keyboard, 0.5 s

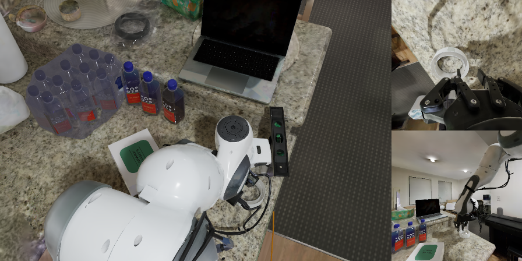R 122 975 501, 12 98 16, -75 -1 66, 43. Camera 1034, 0 83 56, 100 0 0

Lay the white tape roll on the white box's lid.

-
